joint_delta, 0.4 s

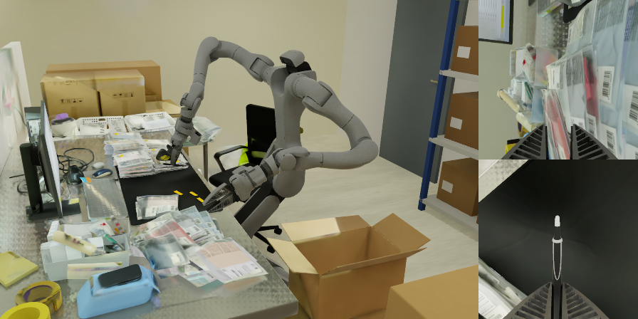R joints 44 -48 -156 -127 -8 -20 52, 227 -292 88, 26 -20 -94, 59 81 -1, 7. L joints 131 29 -16 -142 57 15 -31, 226 334 136, 90 -1 -44, -44 -6 -90, 24. Base. Camera 615 1715 841, -33 -88 -34, -94 35 0

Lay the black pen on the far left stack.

R547446486590450672498495 L500500500500500500500501 B500500500
